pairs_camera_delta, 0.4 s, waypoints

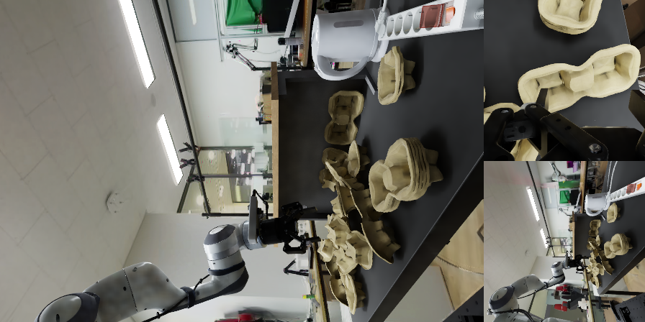R 212 173 784, 86 -27 -43, -4 81 -59, 84. Camera 298, -99 1 11

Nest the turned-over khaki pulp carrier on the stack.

position x=+43 y=+3 z=+27 rotation rx=+0.8 ry=+5.0 rz=-2.9
